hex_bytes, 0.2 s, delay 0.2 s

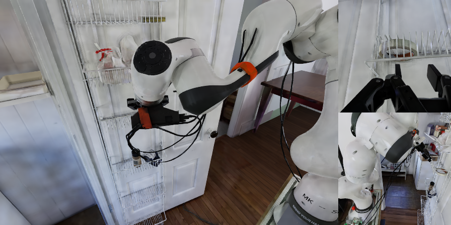R -82 309 541, -15 71 69, -98 0 -21, 44. Camera 647, 0 52 85, 100 0 0

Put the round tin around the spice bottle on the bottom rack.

7BD84D9B47FF7E8800802
